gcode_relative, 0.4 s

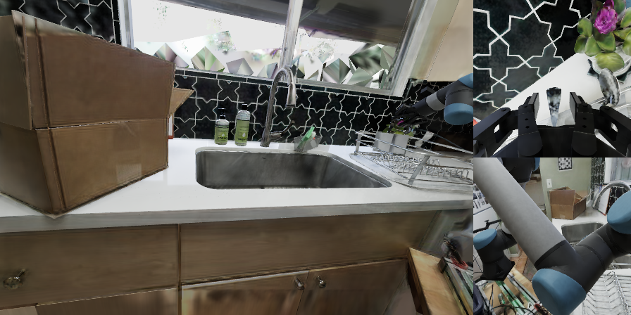R 758 -226 451, 78 7 -62, -25 -87 -41, 40. Camera -173 650 511, 94 -7 -33, -4 -99 10

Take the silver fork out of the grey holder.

G91 G1 X11.6 Y1.1 Z-9.8
